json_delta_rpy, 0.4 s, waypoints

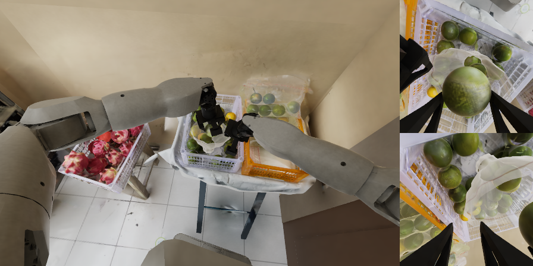R 602 61 203, 35 20 -91, 2 97 22, 40. L 585 158 242, 2 -15 -99, -53 84 -13, 64. Base. Head 17 57. Camera 137 77 888, 52 16 -84, 29 -96 0

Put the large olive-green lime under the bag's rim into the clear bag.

{"right": {"position": {"x": 93.5, "y": -72.4, "z": 22.2}, "rotation": {"roll": 1.4, "pitch": -1.1, "yaw": -4.8}, "grip": 0.45}, "left": {"position": {"x": 6.8, "y": -13.3, "z": -5.7}, "rotation": {"roll": -1.1, "pitch": -0.2, "yaw": 2.9}, "grip": 0.26}}
